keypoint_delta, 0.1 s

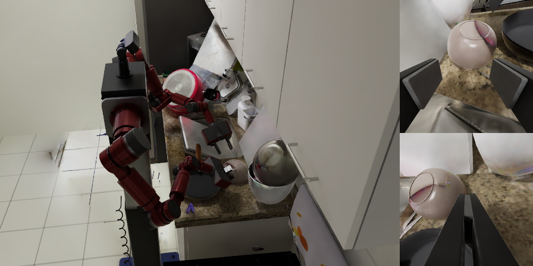R 150 1230 1412, 64 65 41, 35 23 -91, 0. L 136 1230 1641, 42 55 -72, -90 16 -41, 60. Camera 1459, 0 56 83, 100 0 0

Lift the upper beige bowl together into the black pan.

R503507506504496500505495500 L497511493504499502496498497
